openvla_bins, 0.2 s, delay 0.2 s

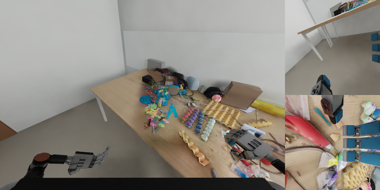R 635 374 656, 16 68 72, -15 73 -66, 14, tips -98 -71 132, -87 -93 123, -63 -110 120, -37 -126 116. L -433 471 751, -28 -21 94, 96 -12 26, 144, tips -104 36 147, -157 205 127, -127 221 126, -94 234 127. Base. Camera 729, 0 -81 -58

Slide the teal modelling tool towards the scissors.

132 135 132 128 128 128 26 128 128 128 128 128 128 128 128 128 128 128 128 128 128 128 128 128 128 254 128 128 128 128 128 128 128 128 128 128 128 128 128 128 128
